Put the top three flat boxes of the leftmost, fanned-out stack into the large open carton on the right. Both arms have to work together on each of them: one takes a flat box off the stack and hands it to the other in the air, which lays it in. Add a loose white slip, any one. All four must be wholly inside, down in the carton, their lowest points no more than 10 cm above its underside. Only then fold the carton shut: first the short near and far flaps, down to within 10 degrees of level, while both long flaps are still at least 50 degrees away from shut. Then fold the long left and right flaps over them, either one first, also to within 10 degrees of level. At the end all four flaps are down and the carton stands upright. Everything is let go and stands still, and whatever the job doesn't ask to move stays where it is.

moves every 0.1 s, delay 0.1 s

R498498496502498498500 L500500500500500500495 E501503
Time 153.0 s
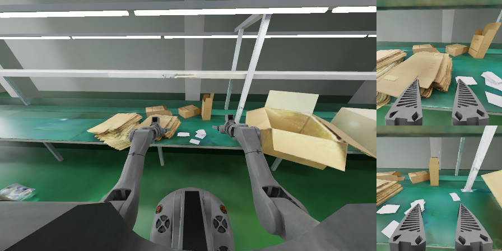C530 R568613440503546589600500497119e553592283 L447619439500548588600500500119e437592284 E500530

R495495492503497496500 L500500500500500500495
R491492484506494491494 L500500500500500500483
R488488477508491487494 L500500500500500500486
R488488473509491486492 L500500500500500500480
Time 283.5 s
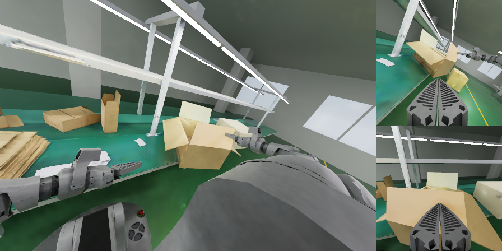C523 R594570425457534584589501545000e613567276 L479607346568517572569451446000e408583201 E460530

R493514533495501497500
R494518530494501497500
R494522527494500496500
R496527523494500496500
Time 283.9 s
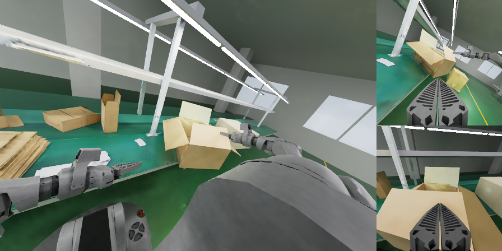C523 R591578437459542581589501545000e613563288 L479607346568517572569451446000e408583201 E460530

R497529520494501496500
R499526516495501497500
R499523512497500498500
R501520509
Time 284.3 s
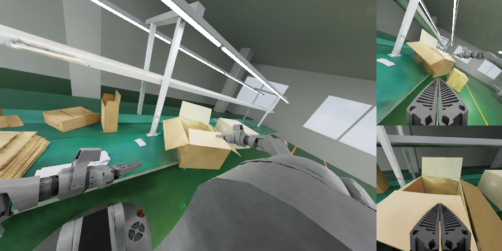C523 R589589443460549577589501545000e612562295 L479607346568517572569451446000e408583201 E460530

R501515506
R499507504
R497500503500501499500
R490488504500503499500
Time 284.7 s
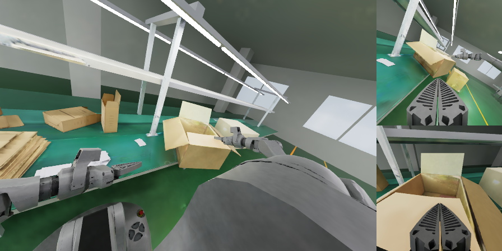C523 R589592444461549578589500545000e611563297 L479607346568517572569451446000e408583201 E460530

R481478504499503500500e494503510
R477473505499503500500e493503514
R476471506500503500500
R475472506500503500500
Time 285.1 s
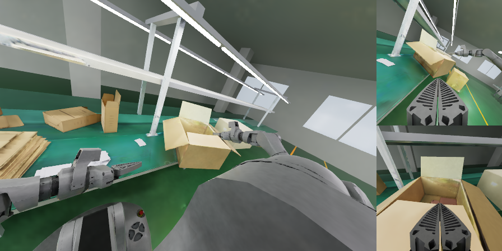C523 R581583446464550579591501541000e609563301 L479607346568517572569451446000e408583201 E460530

R475474507500503500500
R474475508500503499500
R473477509500503499500
R472477510500503499500
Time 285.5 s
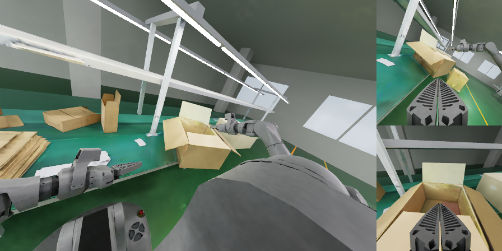C523 R570573449468550580593501536000e605562309 L479607346568517572569451446000e408583201 E460530

R471478511499503499500
R471477512499503498500
R474475513500504498500e493480523
R474475512501504499500e495477520
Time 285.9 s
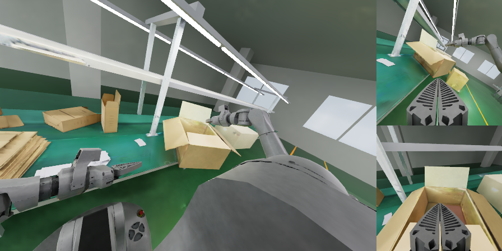C523 R558566453473552581595500532000e601557319 L479607346568517572569451446000e408583201 E460530

R474477513500504498500
R474476513500504498500
R475471515501504499500
R476474514501504499500
